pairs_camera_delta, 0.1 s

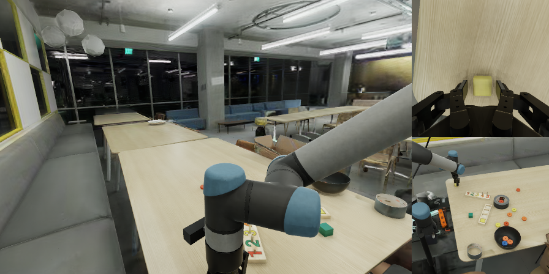R 40 352 434, 3 97 24, 75 -17 63, 46. Camera 477, -3 -97 -24

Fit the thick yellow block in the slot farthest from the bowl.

position x=+3 y=+3 z=-1 rotation rx=-0.2 ry=+0.0 rz=-0.3 grip=-1
